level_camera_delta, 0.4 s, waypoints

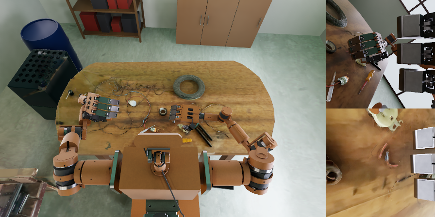R 97 1251 650, 2 99 10, 51 8 -85, 57, tips -132 -51 134, -160 -116 132, -135 -143 129, -112 -169 117. L -337 1008 587, 63 77 14, 73 -64 24, 35, tips -135 63 125, -133 105 123, -108 131 123, -81 152 113. Camera 1283, -2 85 53, 100 3 0

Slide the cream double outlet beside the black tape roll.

R480500510500505500499t500500500i501501500m499500500r499500500 L500500500500500501499t500501499i499501499m500500500r500500500
